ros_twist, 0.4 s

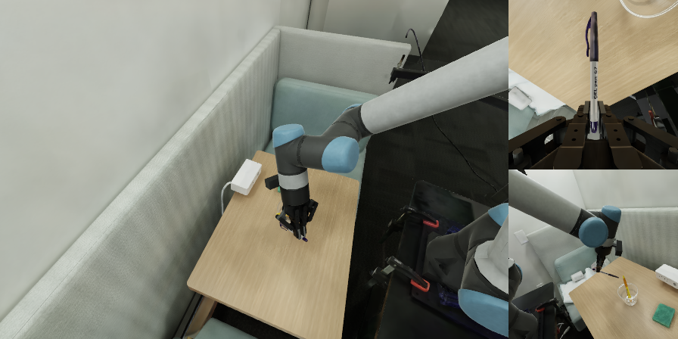R 393 141 185, -42 25 -87, -50 -87 -1, 9. Camera 362 502 817, 31 -58 -75, -85 -53 6

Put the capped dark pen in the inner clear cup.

twist: {linear: {x: 0.001, y: -0.034, z: 0.009}, angular: {x: 0.06, y: 0.12, z: -0.02}}
gripper: {position: 0.000}
